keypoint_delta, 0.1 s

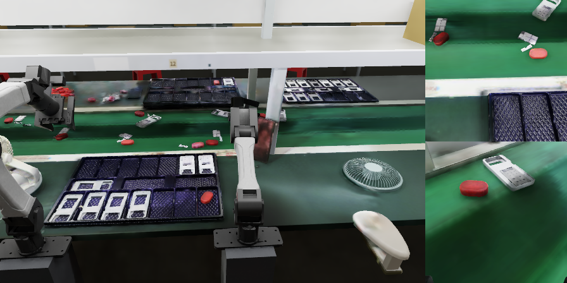R 191 660 1322, 55 44 71, 78 1 -62, 38. L -529 460 942, -2 67 74, 100 -1 3, 73. Camera 677, 0 48 88, 100 0 0

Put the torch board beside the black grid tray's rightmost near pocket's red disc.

R498474496528493481469493528 L500500500
